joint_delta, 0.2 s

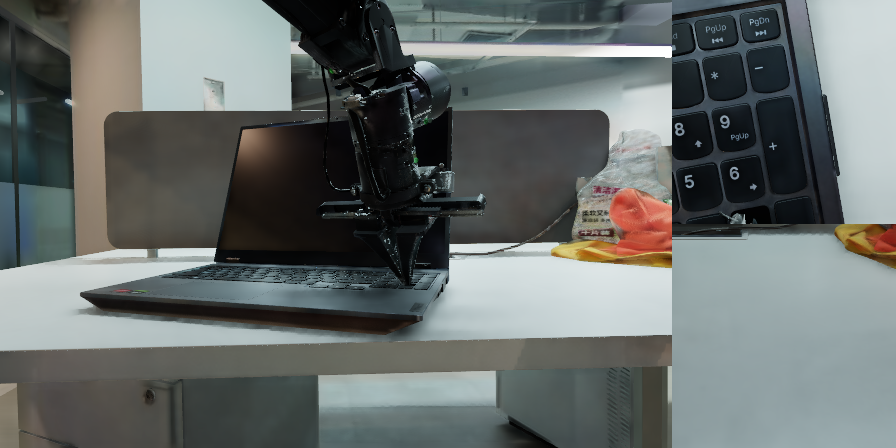R joints 3 1 1 -10 6 3, 241 -303 119, 98 -3 -21, -4 -100 -3, 88. L joints -44 139 120 -47 -7 -13, 421 -73 32, 35 -19 -92, -47 -88 0, 0. Camera -36 -10 97, 100 2 -2, 2 -100 -1

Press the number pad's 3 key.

L498483524447495498540
